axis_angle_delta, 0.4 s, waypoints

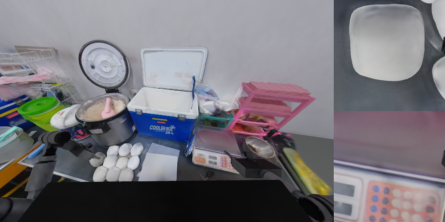R 407 -410 193, 80 -2 -59, -3 -100 0, 92. L 451 515 77, 19 -10 -98, -45 -89 0, 92. Base. Camera 139 -2 746, 77 -1 -64, -1 -100 0

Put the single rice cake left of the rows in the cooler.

right position: 0.0 0.0 0.0; rotation: -0.55 -0.76 0.35 0.1
left position: -0.2 0.2 -4.7; rotation: -0.06 -0.18 0.98 0.5; gripper: 9.2
base: 0.0 0.0 0.0
